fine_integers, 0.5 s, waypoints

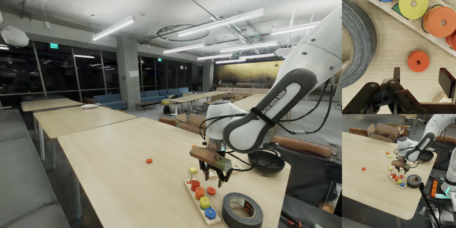R 425 81 59, 0 -1 -100, 100 3 0, 52. Camera 201 562 488, 68 -69 -25, -71 -70 -1
42464,8145,5944,21789,22537,-91,5206

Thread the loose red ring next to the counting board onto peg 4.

42966,8363,5021,22003,22399,39,5158
